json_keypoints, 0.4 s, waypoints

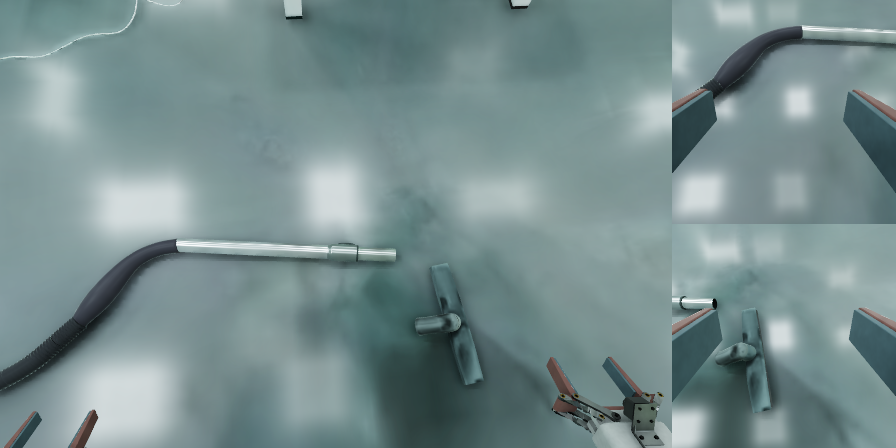R 711 -384 325, 75 1 -66, 0 -100 -2, 78. L 636 401 263, 72 1 -69, 2 -100 0, 78. Base. Camera 730 -7 934, 31 -2 -95, -1 -100 2
{"right": {"points": [620.9, -385.8, 404.0, 711.2, -335.3, 325.9, 711.3, -433.4, 324.2]}, "left": {"points": [550.0, 399.7, 346.0, 637.4, 352.2, 262.8, 635.3, 450.4, 262.6]}, "base": [0.0, 0.0, 0.000]}

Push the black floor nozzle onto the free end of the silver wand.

{"right": {"points": [620.8, -385.7, 404.0, 711.2, -335.3, 325.8, 711.3, -433.4, 324.3]}, "left": {"points": [550.0, 399.7, 346.0, 637.4, 352.3, 262.8, 635.4, 450.4, 262.7]}, "base": [19.3, 3.9, -0.010]}
